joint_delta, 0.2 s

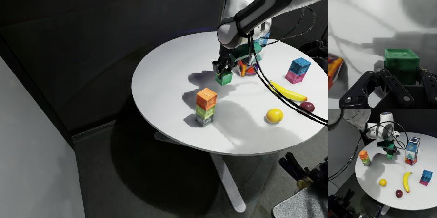R joints -3 65 3 -73 -4 138 2, 737 -1 80, 2 0 -100, -2 100 0, 48. Camera 152 533 657, 65 -24 -72, -42 -90 -9

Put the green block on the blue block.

R500478499465500503503460
